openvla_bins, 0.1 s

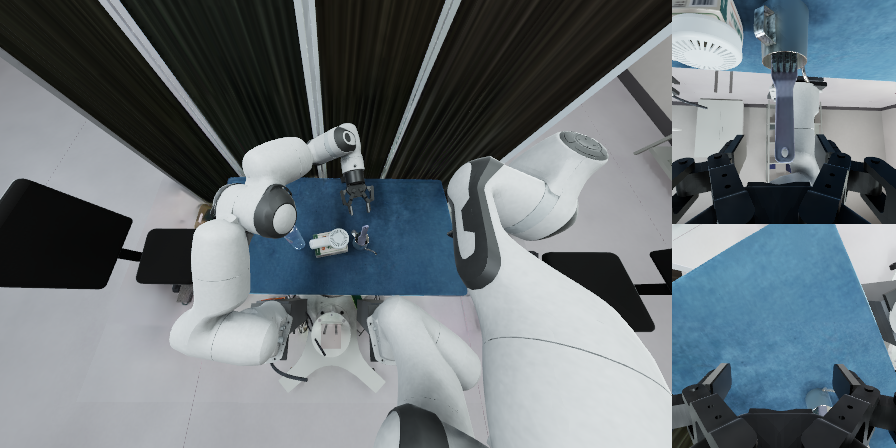R 376 -4 594, -1 36 93, -48 82 -32, 85. L 96 -54 759, 17 98 5, 98 -17 6, 58. Camera 884, 0 -35 -94

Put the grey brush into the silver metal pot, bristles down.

128 128 128 128 128 128 255 115 124 114 145 125 129 174
